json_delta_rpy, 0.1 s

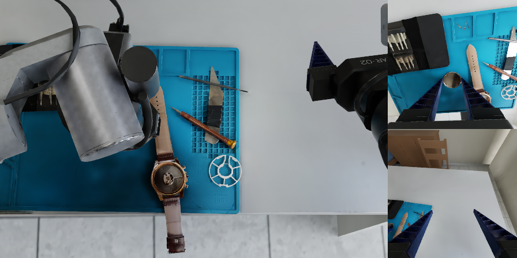R 438 -221 176, 80 12 -58, 14 -99 0, 103. L 369 84 16, 16 -1 -99, -9 -100 0, 48. Camera 152 -2 855, 25 -2 -97, -1 -100 2

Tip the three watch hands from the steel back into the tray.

{"left": {"grip": 0.60}}
